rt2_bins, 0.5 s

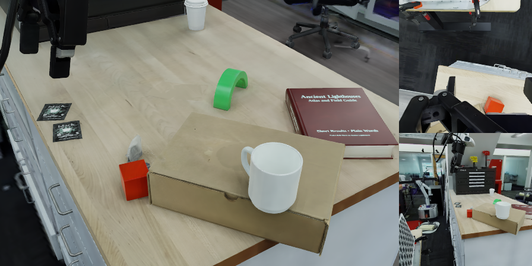R 368 120 354, -28 -1 -96, 2 100 -1, 83. Camera 196 -361 590, 54 61 -58, 75 -66 0

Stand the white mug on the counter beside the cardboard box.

0 166 99 111 129 119 145 40
